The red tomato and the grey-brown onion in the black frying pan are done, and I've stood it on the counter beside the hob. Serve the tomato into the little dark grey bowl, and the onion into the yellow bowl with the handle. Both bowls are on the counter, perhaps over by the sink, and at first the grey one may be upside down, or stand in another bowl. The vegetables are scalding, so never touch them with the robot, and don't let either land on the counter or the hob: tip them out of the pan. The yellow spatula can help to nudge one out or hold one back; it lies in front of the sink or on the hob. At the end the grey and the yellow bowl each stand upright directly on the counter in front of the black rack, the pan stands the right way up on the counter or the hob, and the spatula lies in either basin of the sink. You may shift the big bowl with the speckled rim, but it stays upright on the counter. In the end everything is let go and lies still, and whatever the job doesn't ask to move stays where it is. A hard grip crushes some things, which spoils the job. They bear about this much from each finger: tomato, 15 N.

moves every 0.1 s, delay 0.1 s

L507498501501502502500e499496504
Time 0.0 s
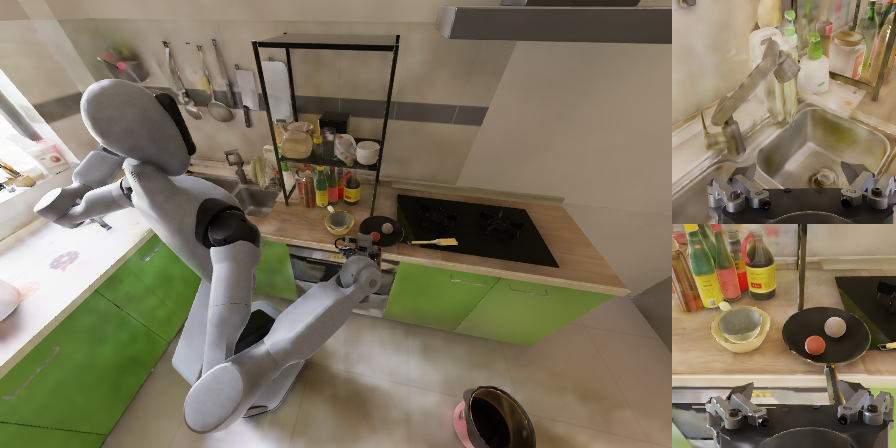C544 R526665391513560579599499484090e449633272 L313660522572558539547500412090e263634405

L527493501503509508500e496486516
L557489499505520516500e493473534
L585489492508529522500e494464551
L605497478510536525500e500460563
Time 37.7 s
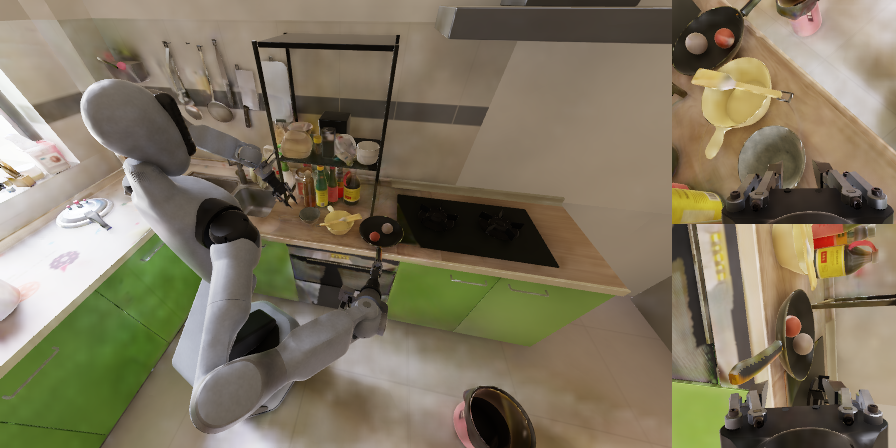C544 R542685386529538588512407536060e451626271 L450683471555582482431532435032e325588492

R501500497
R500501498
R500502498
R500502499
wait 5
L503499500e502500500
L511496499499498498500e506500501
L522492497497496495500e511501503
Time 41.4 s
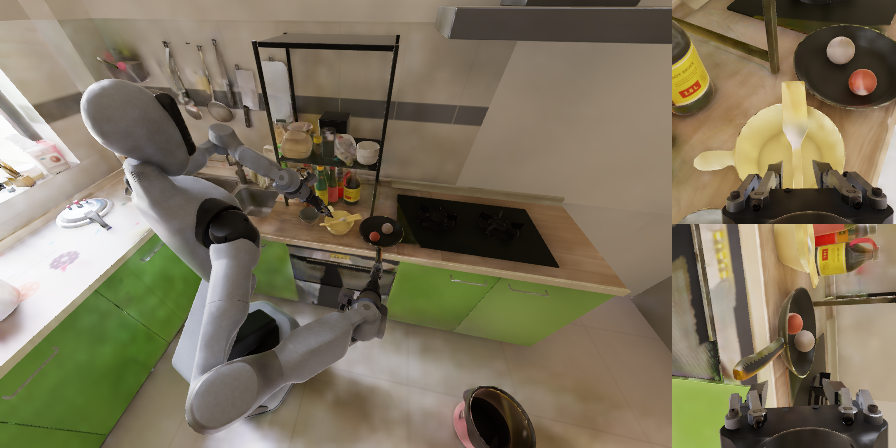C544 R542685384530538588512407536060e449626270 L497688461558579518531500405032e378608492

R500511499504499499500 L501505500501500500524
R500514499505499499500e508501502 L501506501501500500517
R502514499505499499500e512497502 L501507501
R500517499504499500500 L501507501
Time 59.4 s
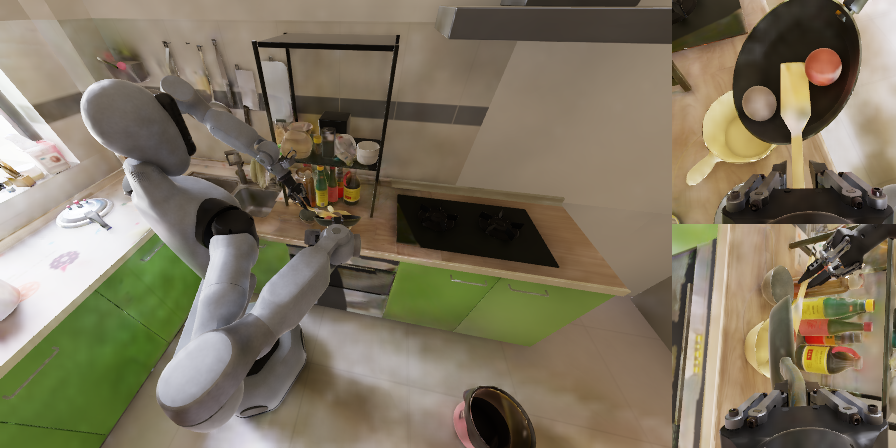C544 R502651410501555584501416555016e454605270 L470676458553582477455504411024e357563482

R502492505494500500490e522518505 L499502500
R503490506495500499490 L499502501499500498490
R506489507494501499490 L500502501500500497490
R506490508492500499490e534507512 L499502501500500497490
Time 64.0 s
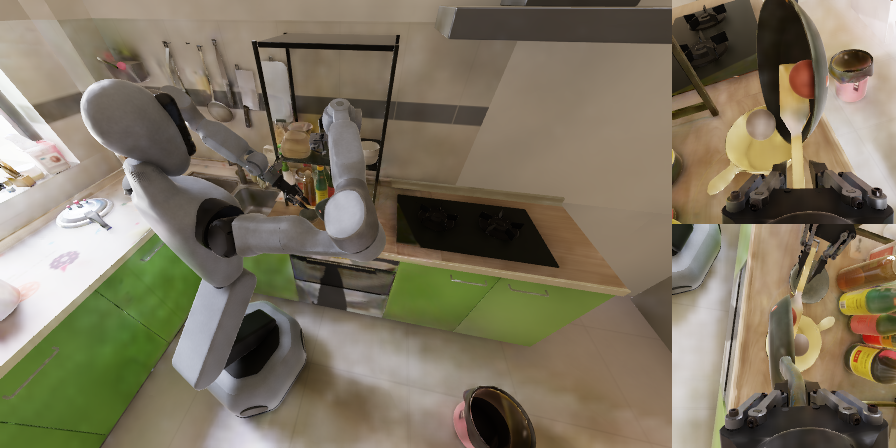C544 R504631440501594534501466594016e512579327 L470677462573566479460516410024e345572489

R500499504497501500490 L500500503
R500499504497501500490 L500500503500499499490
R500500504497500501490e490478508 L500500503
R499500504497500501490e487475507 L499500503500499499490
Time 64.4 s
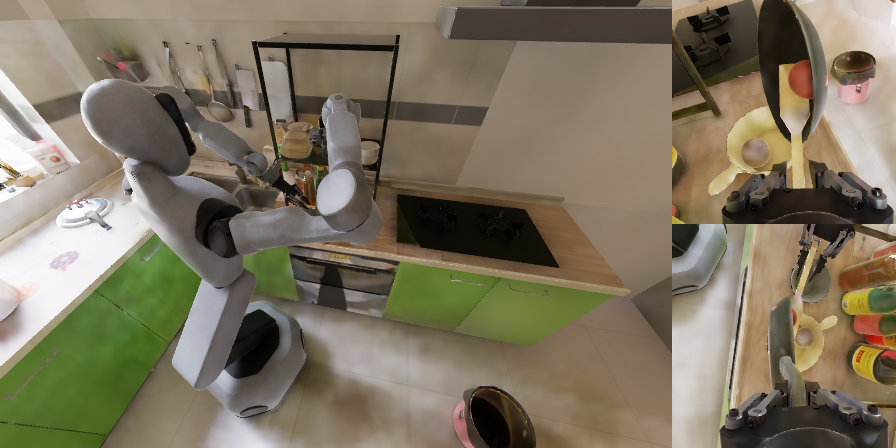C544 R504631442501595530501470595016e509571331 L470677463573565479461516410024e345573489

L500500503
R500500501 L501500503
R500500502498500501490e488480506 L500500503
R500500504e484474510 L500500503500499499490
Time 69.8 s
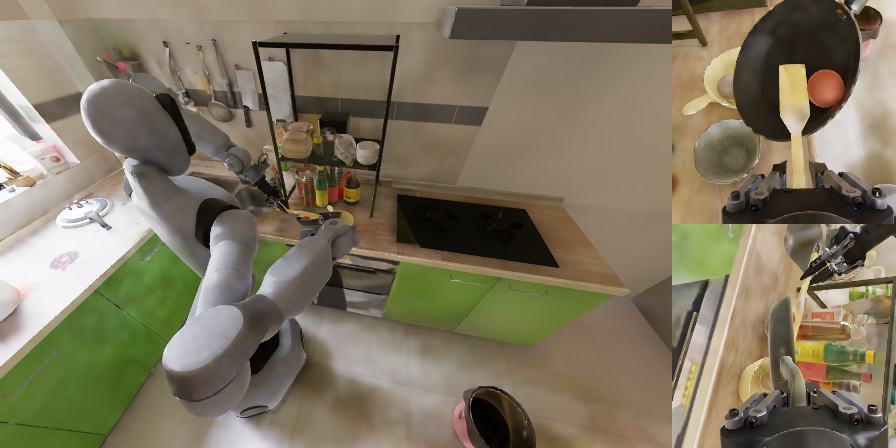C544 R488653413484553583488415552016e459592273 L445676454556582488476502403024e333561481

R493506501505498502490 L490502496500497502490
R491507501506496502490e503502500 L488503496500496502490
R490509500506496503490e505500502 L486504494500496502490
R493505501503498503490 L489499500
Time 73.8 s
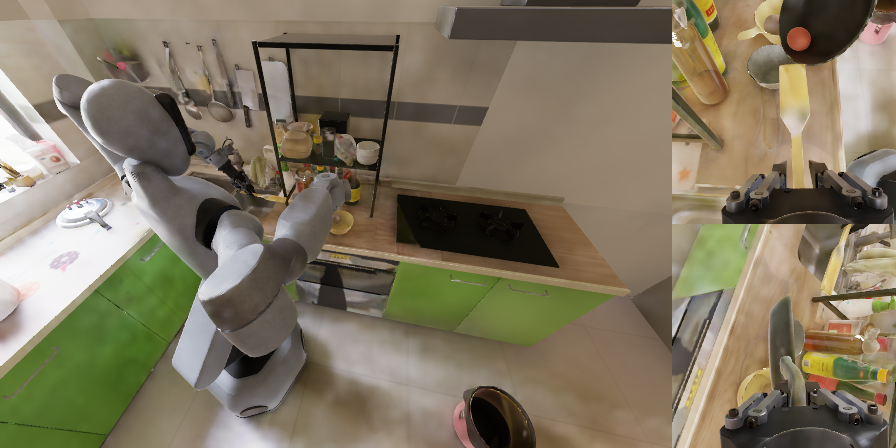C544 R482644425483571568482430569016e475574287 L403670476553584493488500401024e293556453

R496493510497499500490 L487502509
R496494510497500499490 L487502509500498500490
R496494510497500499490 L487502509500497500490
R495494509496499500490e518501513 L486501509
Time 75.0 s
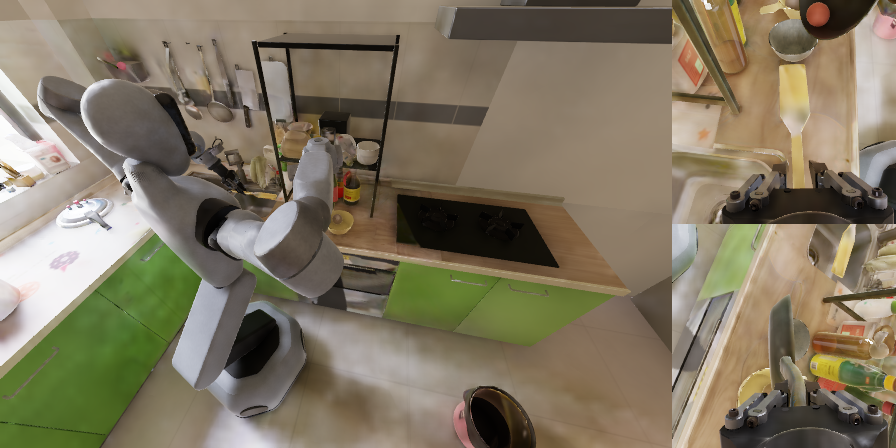C544 R479638435486582556479443579016e490567304 L389673484553585497495500400024e288556445

R497494511495500499490 L486502510
R498497507497500499490 L490501506
R499497507498500499490 L491501507500498500490
R497497509497500500490 L489501508
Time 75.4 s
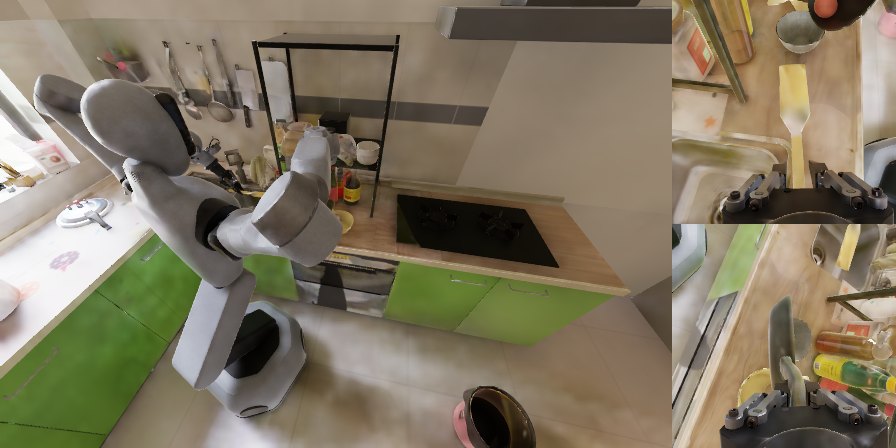C544 R479637438487585551478447582016e489559311 L385673487553585498497499400024e289555443

R497496511496500500490 L486502510501498501490
R497496511496500499490 L486501510501497501490
R497496511496500499490 L486501509
R497496510496499499490 L485502509500498501490
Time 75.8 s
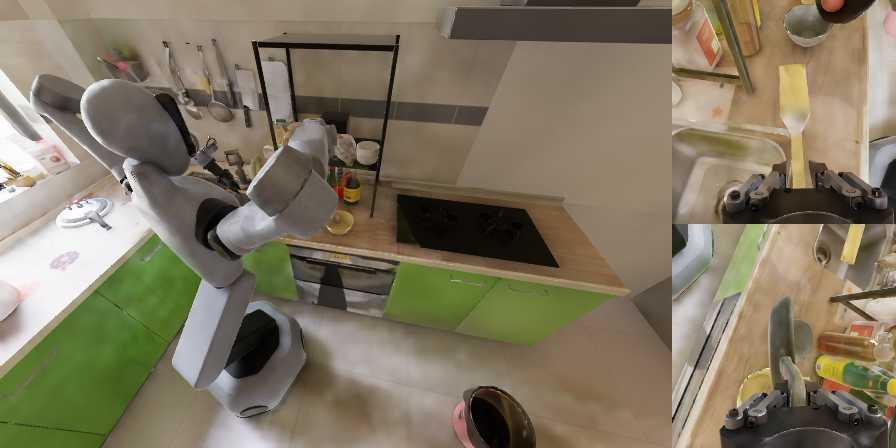C544 R477635442488588546478452585016e487552319 L380674490552585499499500400024e288554442

R498496510496500499490 L485502510500497501490
R497496511496500499490 L486501510
R498497507 L491500507
R498498507498500500490 L491500507501498500490e504495498
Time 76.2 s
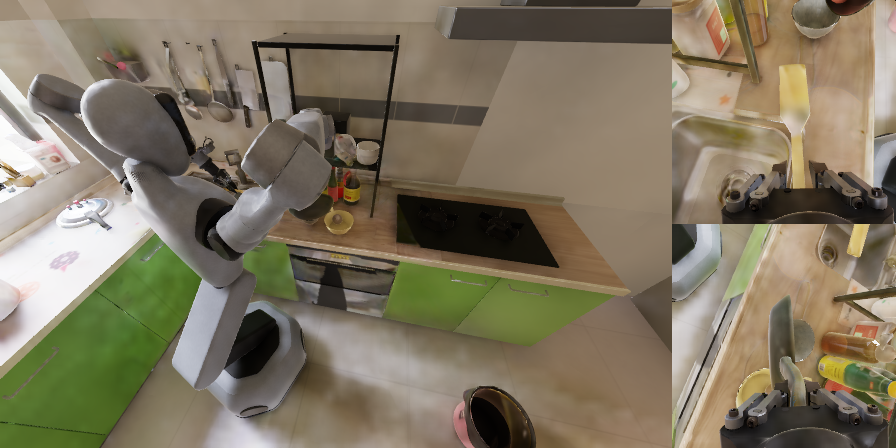C544 R477634446490590542477457587016e485546327 L375675492552586500502499400024e288554441

R497498509497500500490 L489501508501498500490e504494497
R497497511496500499490 L485502510500497501490
R498497511496500499490 L485502510500497501490
R497497511496500499490 L485502509
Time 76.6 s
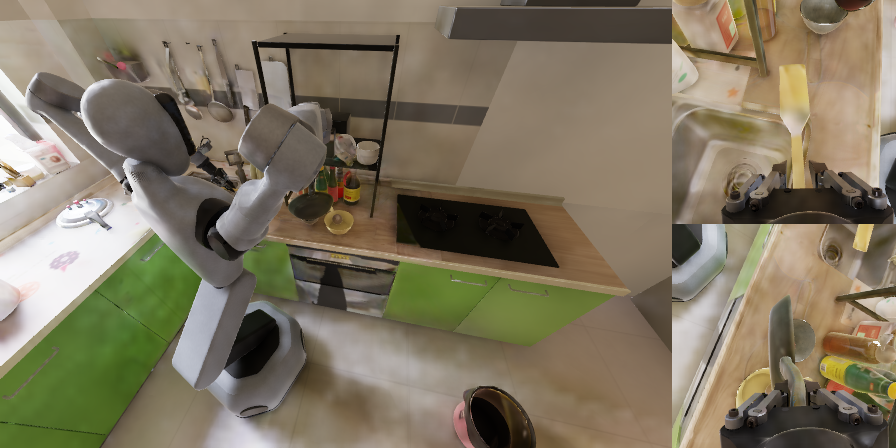C544 R476633449491592537476462589016e483542333 L371676495552585502504500400024e289553440

R497497511496500499490 L486502509500498501490
R497497511496500499490e499495521 L486501510500497501490
R497497511496500499490e500496520 L486501510
R498498507 L490500507
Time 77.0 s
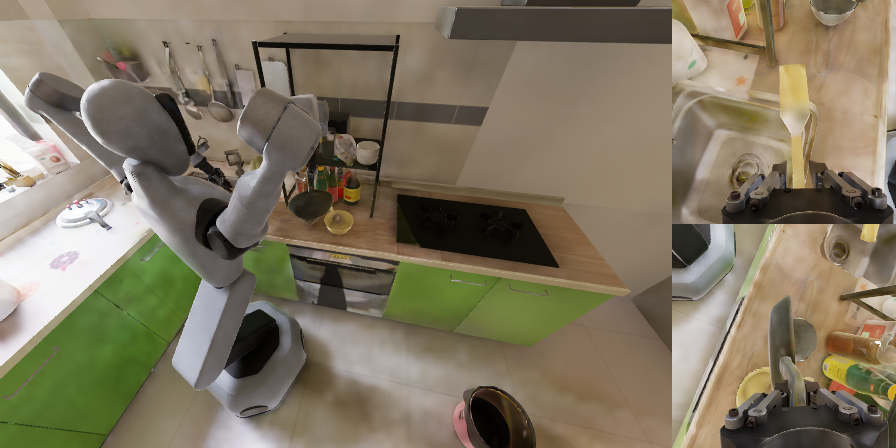C544 R475632453493595532476467591016e481539341 L366677498551586503507499400024e289553440

R498499506498499500490 L492500507501498500490
R499499505 L492500506500498500490
R498499506498500500490 L490501507500498501490
R498499505 L491500508
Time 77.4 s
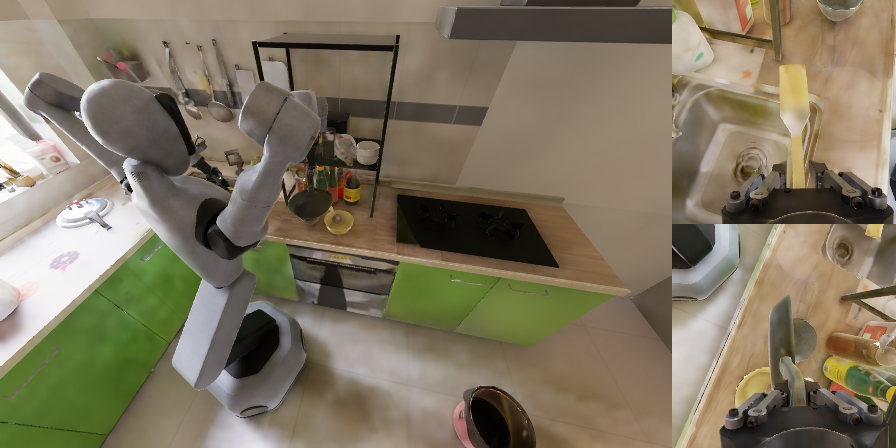C544 R474631455493595529475470592016e481538346 L362677500551586504509499400024e289553439

R498500504498500500490 L492501506500498500490
R499500504 L492501506
R499500504498500500490 L493501504e503497500
R498500503 L494500505501499500490e504496500
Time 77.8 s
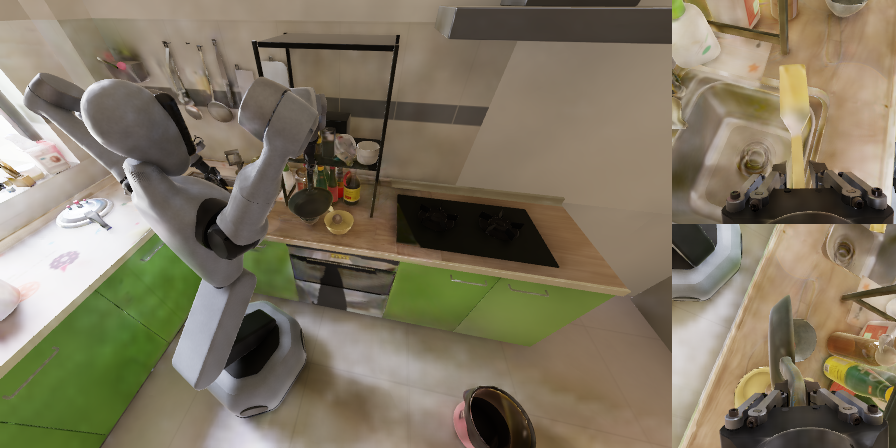C544 R474630457494596527475472593016e480537349 L359677502551586504510499400024e289553440

R498500503498500500490 L493501504
R499500503 L494500504500498501490
R499500503 L494500504
R499500502499500500490 L495500504
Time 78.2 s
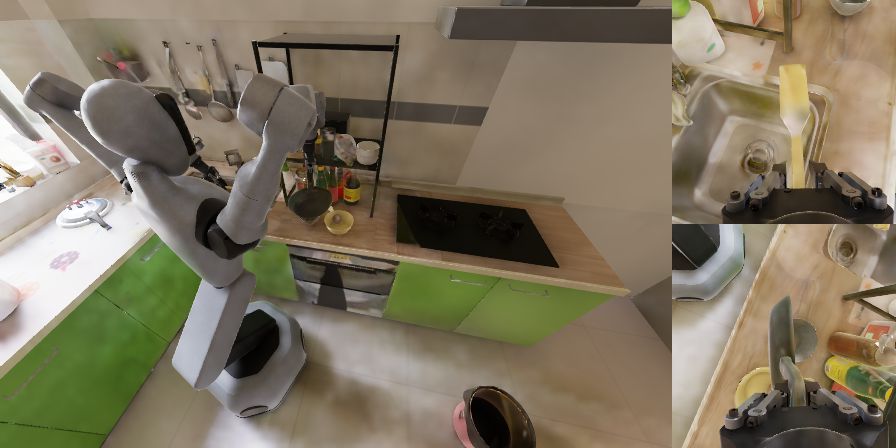C544 R474630458494597525475474593016e479536352 L358678503551586505511500401024e289552440

R498500502 L494500504
R499500502498500500490 L495500504
R499500502 L495501504500498500490
R499501503 L495501503
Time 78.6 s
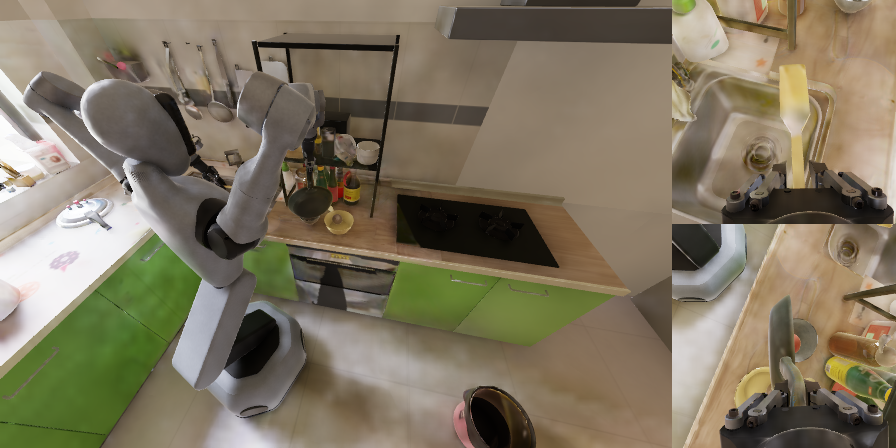C544 R473630459495597524475476594016e478536354 L356678505550586506512499401024e289552440

R498500503 L495501503
R498501502498500500490 L495500504
R499501502e494497507 L496500504
L497500503
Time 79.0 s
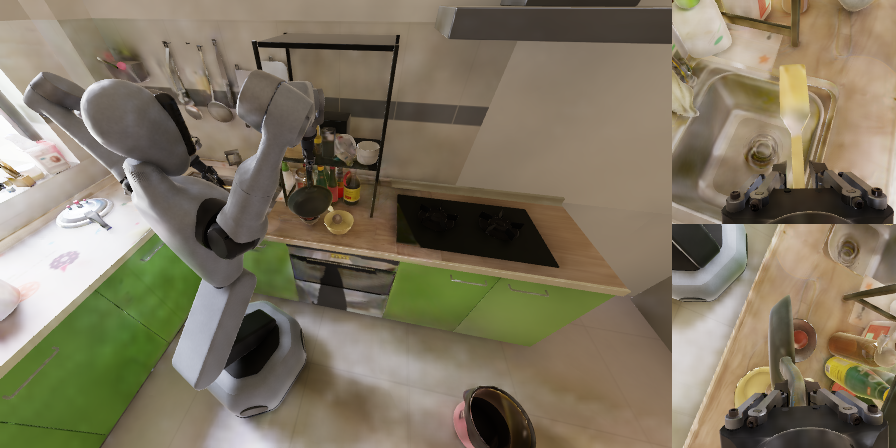C544 R473629460495597523475477594016e478535355 L354678505550586506513499401024e289552440

hold
hold
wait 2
R504500495502500500490 L495500504500498501490
R508500491503501501490 L490501507
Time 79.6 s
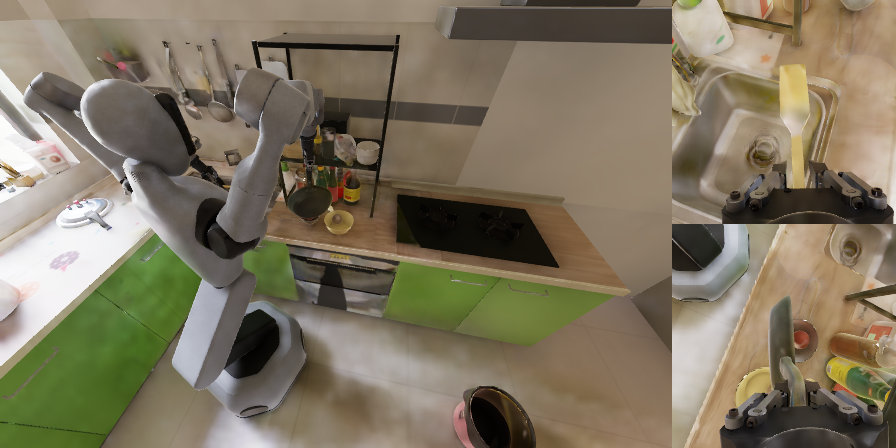C544 R473630460495597523475477594016e477535356 L354678506550586506513499401024e289552440

R510501488503502501490 L487501509500498500490
R510502489503501500490 L487501509500497500490
R510501489504501500490 L487502509
R509501489504502501490 L487501509500498501490
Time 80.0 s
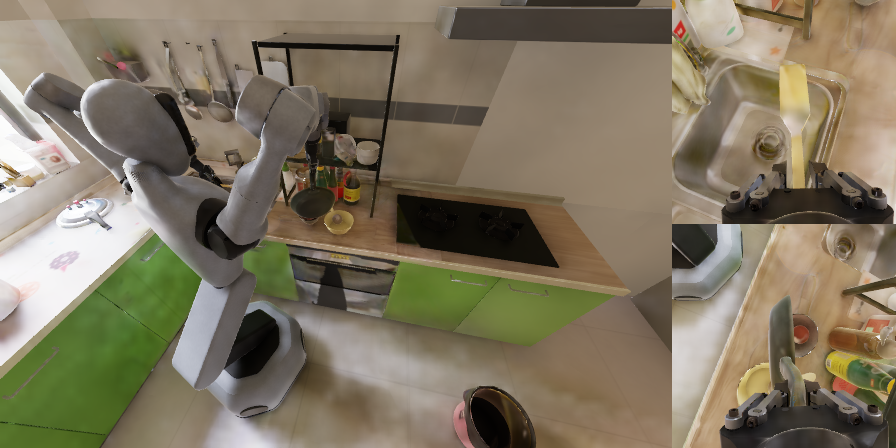C544 R477630456494596527477472593016e479536348 L349679509550587508516499401024e289553440

R509501488504502501490 L487501509
R510502488503501500490 L487502508500498500490
R506501493 L491502506
R505501493502501500490 L491501506500498500490e503498503
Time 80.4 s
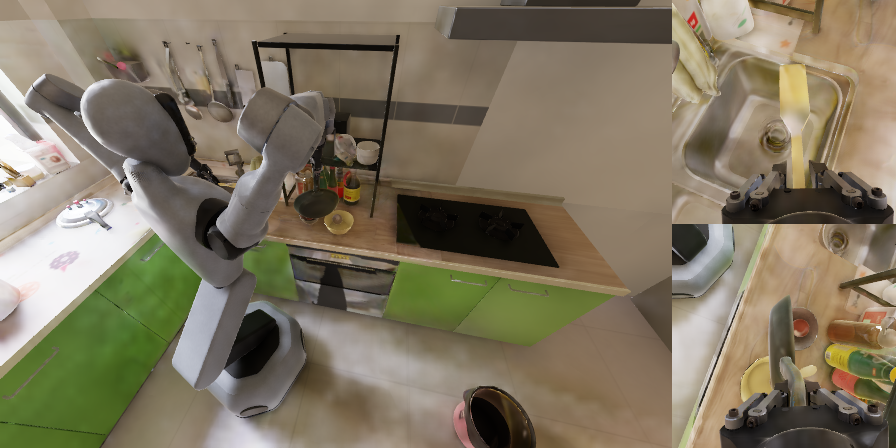C544 R481630452494595532480467592016e482539340 L344679512549587509518499402024e288554441

R507501491504501500490 L490500508500498501490e504498503
R510501489504502501490 L486501509500497501490
R509502489503502501490 L487501509
R509501490504501500490 L488502509500497500490
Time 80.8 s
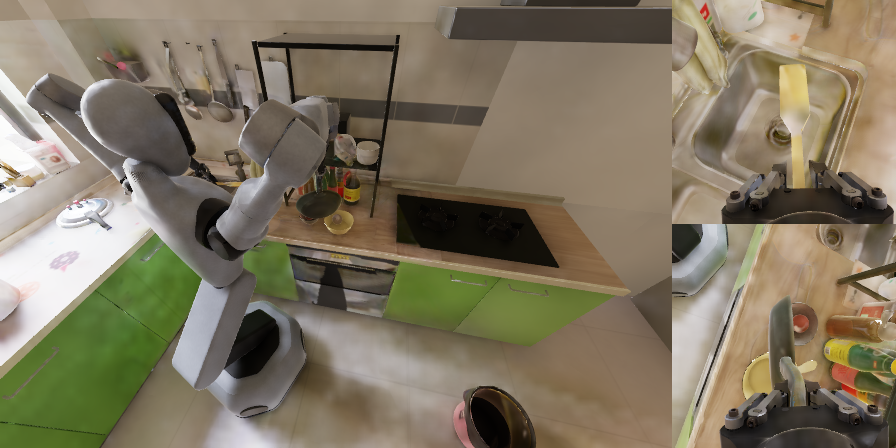C544 R484630448494593536482463591016e484542333 L340679515548587510521500402024e289554442

R509501490504501500490e509515478 L488501510
R509501490504502501490 L487501509500498501490
R509501489503502501490 L487501509500497501490
R505501493 L492501506
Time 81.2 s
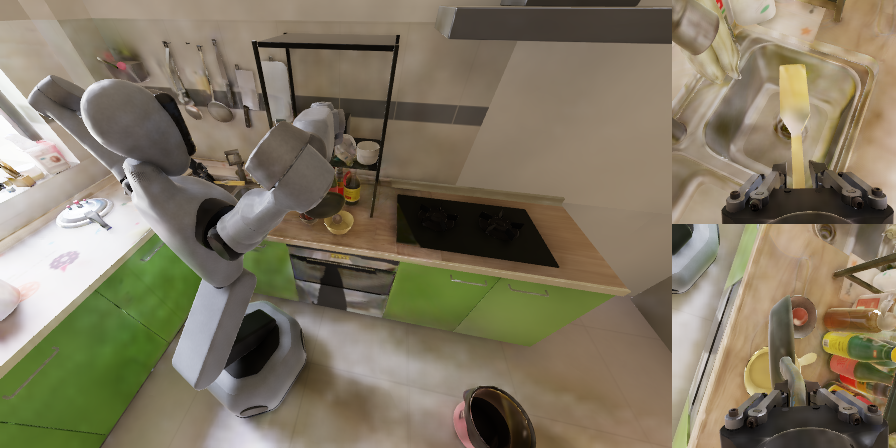C544 R488631444495591541484458589016e487548325 L335680519547587512524500403024e288555443

R505501493503500500490 L492501506
R507502491504501500490 L490501507499498500490
R509502490504502501490 L487501509
R508502490503501501490 L487501509500497500490
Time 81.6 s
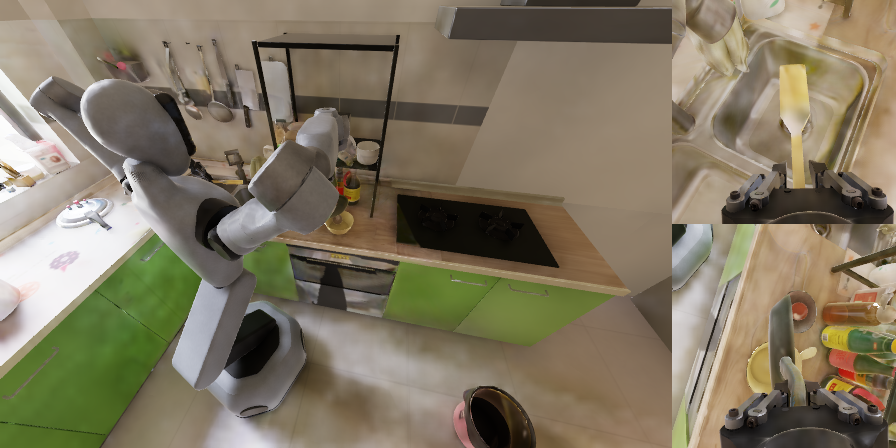C544 R492631441495589545486455588016e488553318 L332680521547587512526499403024e288556444

R509501490504501500490 L487501510e503500505
R509501490504501500490 L488501510500497500490e504500506
R509501490504501501490 L486501510
R509502490504502501490 L487500509500498501490
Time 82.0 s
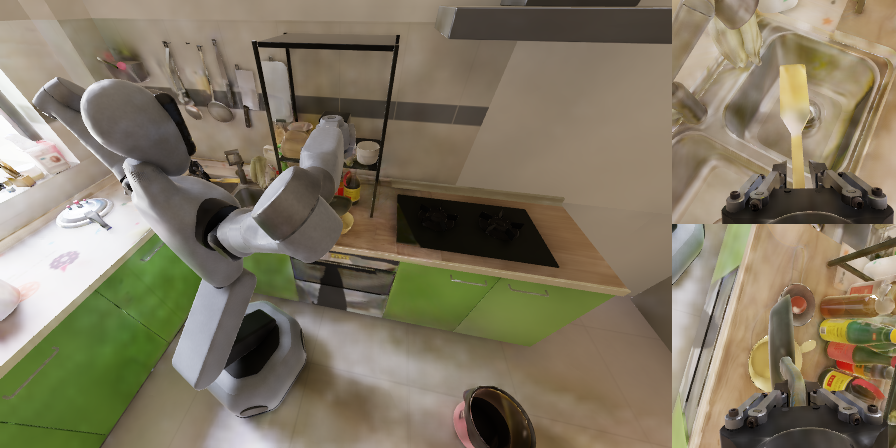C544 R496632437495587550488450586016e489559311 L327680525547587514529499404024e288556446

R505501493 L492501506
R504501494502501500490 L492501506500498500490
R507502492503501500490 L490501507500498500490
R509503490504501500490e503525481 L487500510500497501490
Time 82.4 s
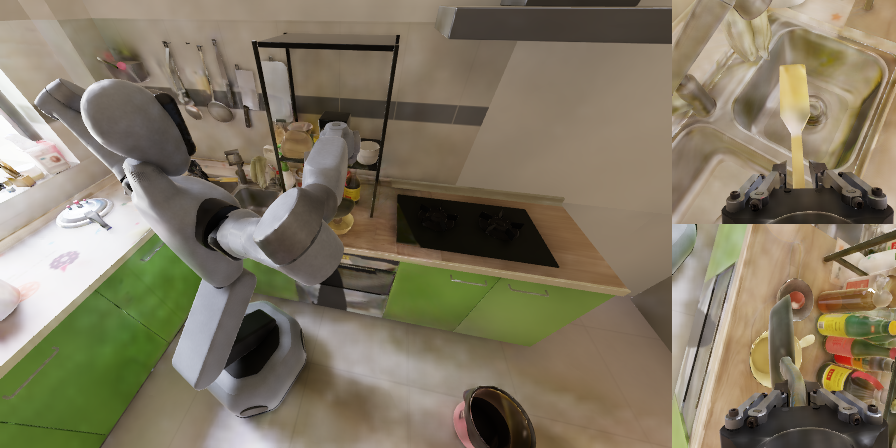C544 R499632434496585553490447584016e490565305 L323681528546588515531500405024e288558447

R508503490504501501490e501525481 L488500510
R508503491504501501490 L488501510500497500490
R509502490504501500490 L488500510
R509502491505502500490 L488500510500498500490
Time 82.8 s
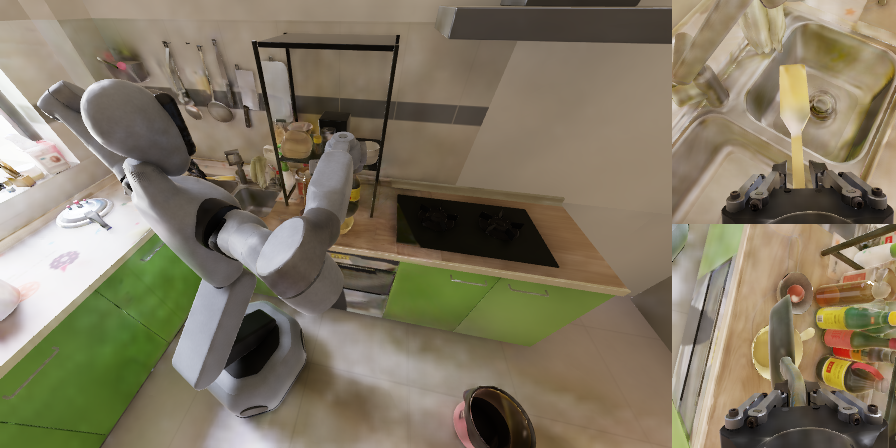C544 R503634430496582557492443581016e490574298 L318681531545588516534500406024e287559448

R508502491505502500490 L487501510500497501490
R505501494 L492500507
R506502494503501500490 L493500507
R508503494504501500490 L491501508500498500490
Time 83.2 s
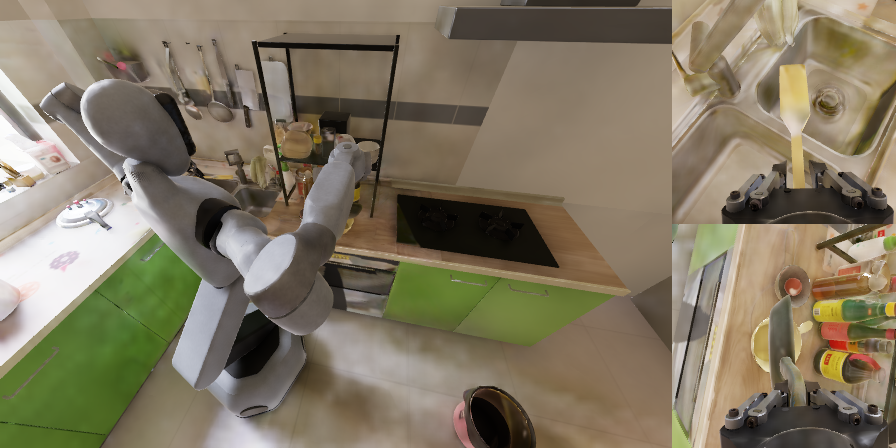C544 R506635426497579562494438579016e486577293 L314681534544588517537500407024e287561449

R510504491504502500490 L488501510
R509504491505502500490 L488501510500497500490
R509504491505502500490 L488501511e503503508
R509505491504502500490 L489501510500498500490e503503508
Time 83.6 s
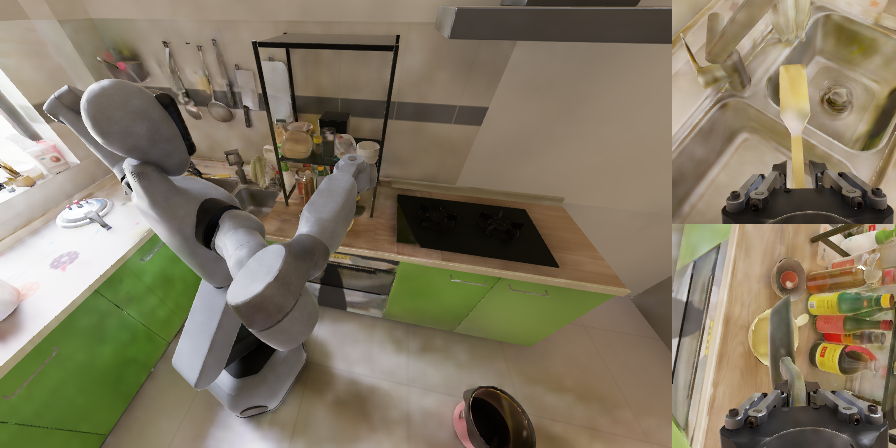C544 R510637423499575566495434575016e481578289 L310682538543588518539500408024e286563451

R509504491504502501490 L487501510500498501490
R509504492505502501490 L488500510500497500490
R506502495504501500490 L493500507
R506503495503501500490 L493503507
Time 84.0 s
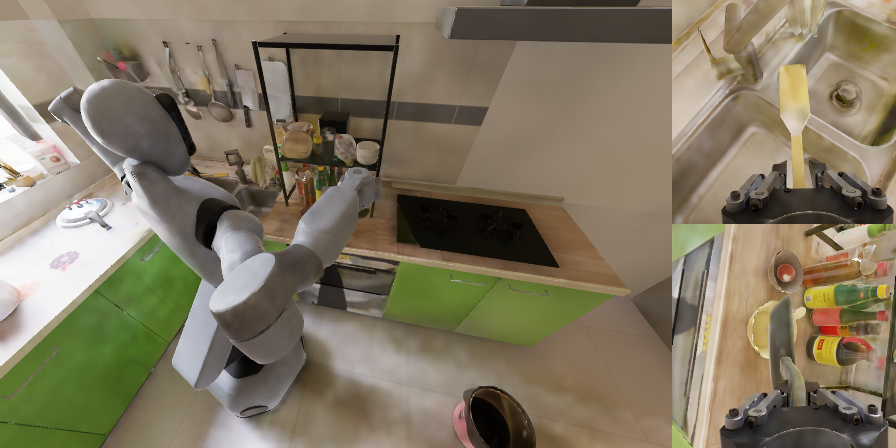C544 R514639420500571570498430571016e476578286 L305682541542589519542500409024e286565453

R507504495504501500490 L492506507500498500490
R510506493505502500490 L490507508
R510505493506503500490 L490506509500498501490
R510505493505503500490 L489506509
